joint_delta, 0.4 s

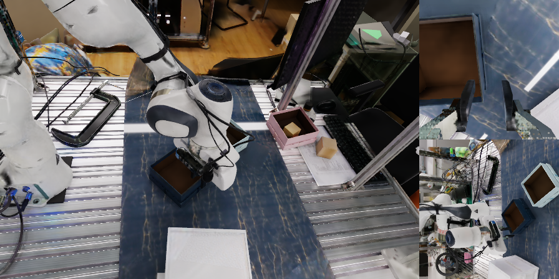R joints 9 1 -23 -145 0 147 -4, 453 -114 129, 1 0 -100, 56 -83 0, 32. Camera 317 -508 773, 22 63 -74, 97 -17 15

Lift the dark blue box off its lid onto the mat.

R509521512495508520481498
